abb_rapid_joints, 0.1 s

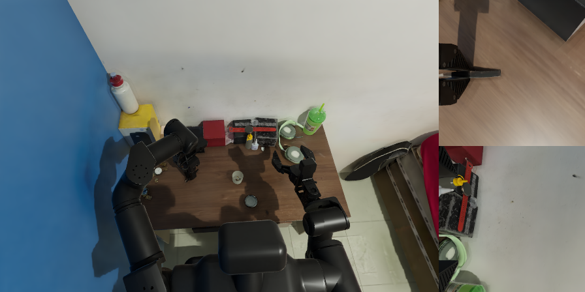R joints 7 -8 -12 -159 -17 73 3, 481 -242 232, 95 12 -29, 13 -99 2, 108. L joints -107 23 -126 -74 103 72 -9, 467 191 19, -10 10 -99, -73 -68 0, 10. Camera 8 60 1146, 48 -2 -88, -7 -100 -1
T_ROB_R: MoveAbsJ [7.0,-8.2,-11.7,-158.8,-17.0,73.2,2.6], vmax, fine, tool0;
T_ROB_R: g_MoveTo 107.8;
T_ROB_L: MoveAbsJ [-107.1,22.5,-126.1,-73.6,102.5,71.8,-8.9], vmax, fine, tool0;
T_ROB_L: g_MoveTo 10.2;

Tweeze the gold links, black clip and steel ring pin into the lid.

T_ROB_L: MoveAbsJ [-107.1,22.7,-126.2,-73.4,102.6,71.8,-8.7], vmax, fine, tool0;
T_ROB_L: g_MoveTo 5.4;
